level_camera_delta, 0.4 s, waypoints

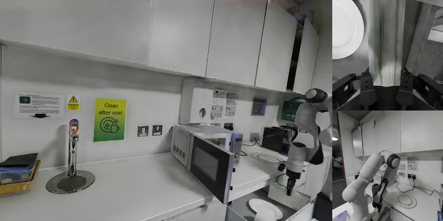R 882 563 1016, 1 100 2, 73 -2 68, 41. Camera 489, 1 10 100, 100 -10 0

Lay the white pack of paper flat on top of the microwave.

R460493474501474498461
